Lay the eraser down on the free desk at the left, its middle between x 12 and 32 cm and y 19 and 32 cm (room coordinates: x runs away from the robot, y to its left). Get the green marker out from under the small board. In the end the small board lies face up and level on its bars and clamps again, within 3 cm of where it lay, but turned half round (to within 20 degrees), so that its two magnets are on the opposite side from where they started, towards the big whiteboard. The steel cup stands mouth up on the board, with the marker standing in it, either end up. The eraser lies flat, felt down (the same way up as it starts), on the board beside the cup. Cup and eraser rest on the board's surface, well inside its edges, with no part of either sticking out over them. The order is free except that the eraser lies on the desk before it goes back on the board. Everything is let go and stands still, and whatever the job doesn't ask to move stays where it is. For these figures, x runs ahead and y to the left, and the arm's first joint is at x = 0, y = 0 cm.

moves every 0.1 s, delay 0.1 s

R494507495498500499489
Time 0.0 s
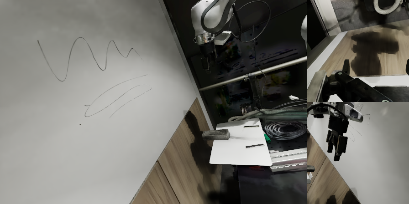C511 R585532440500595530425520436088e649442324

R489514490496499498489
R481523483493499496491
R475531478491499495500
R472534475489500494500
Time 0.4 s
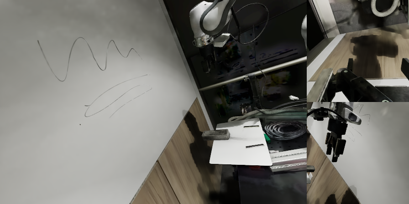C511 R582536438501596527427519434077e648441326

R471535475489500494500
R471534475488500494500
R471532477488500494500
R470531478488501494500
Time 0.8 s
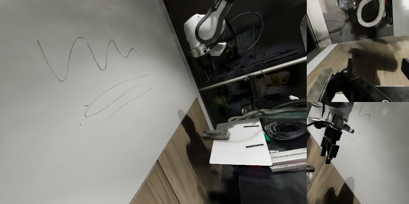C511 R574547430506598517430516431078e642439334

R470530479489501493500
R469531479489501493500
R469531478489500493500
R469532478488500493500
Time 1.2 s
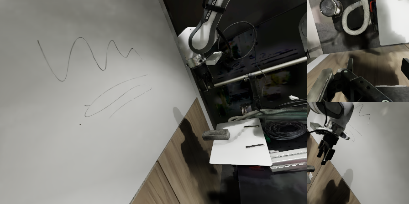C511 R566557423511599507432513428078e633437342

R469532478488501493500
R469532478488501493500
R469532478489501493500
R469532478489500493500
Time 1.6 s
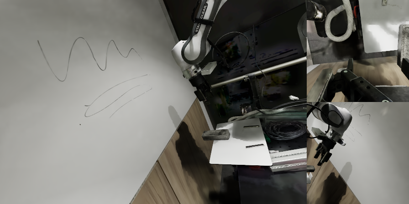C511 R558567416517599497434509425078e622438351

R469532478489500492500
R469531477489500492500
R470530479489501493500
R476522485492501494500
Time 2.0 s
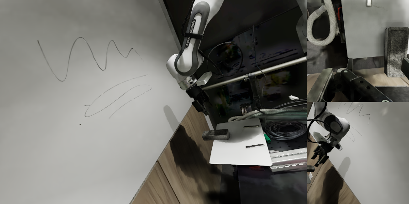C511 R550577409523596487436505423078e611441359

R479518487493502495500
R482514489494502496500
R483511488494502496500
R485510489495501496500
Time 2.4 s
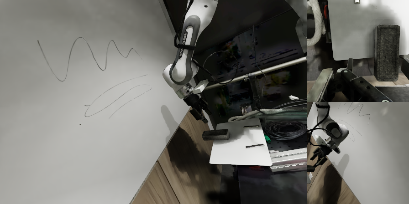C511 R545584405527594481437503422078e602445364

R487508490495501497500
R489506491496502497500
R490505492496502497500
R491503493496502497500
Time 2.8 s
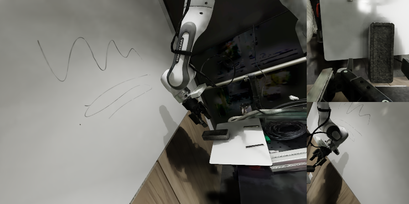C511 R542587403529593478437501422078e598447367

R491503492497501498500
R491503492497501498500
R493501493497501498500
R495499495498502498500
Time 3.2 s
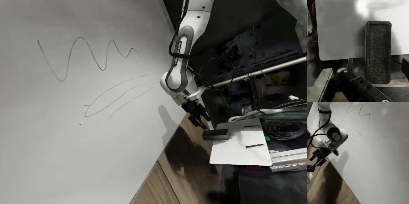C511 R540590401531592476438500422078e595449368

R496498496
R497497497
R497496496
R497496496
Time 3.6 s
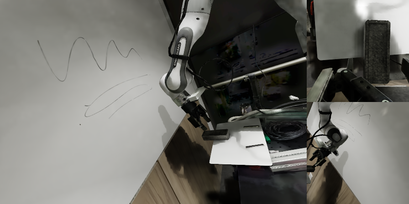C511 R540590401531592476438500422078e594449369

R498496497
R498498498
hold
hold
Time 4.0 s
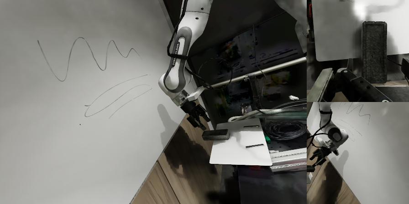C511 R539589401532591474436500423078e594449368

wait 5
R502506498499500499500
R503513496
R505524493498500497500
R507533491498501496500
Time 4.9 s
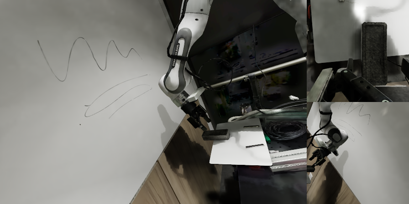C511 R540590400533591473436500423078e593450369

R507535491
R506535492
R502526496
R501516499
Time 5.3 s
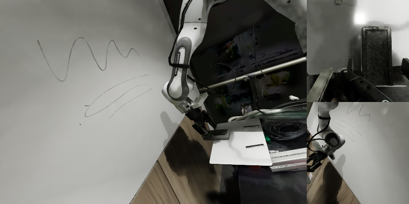C511 R543599397537588471436501424078e589454372

R499508500502500502460
R498503501502500503460
R498502501502500503460
R498502501502500503460
